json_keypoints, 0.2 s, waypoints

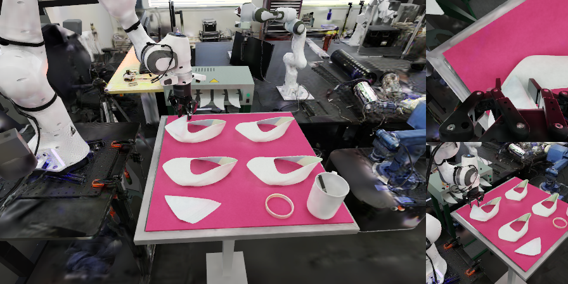R 432 213 64, 0 0 -100, 87 -49 0, 47. Camera 531 -680 632, 2 78 -63, 100 -4 0
{"arm": {"points": [432.4, 213.1, 184.2, 403.1, 229.8, 64.2, 461.2, 196.8, 64.1]}}

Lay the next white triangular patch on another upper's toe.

{"arm": {"points": [432.2, 212.6, 197.2, 402.7, 229.5, 77.2, 461.3, 196.1, 77.1]}}
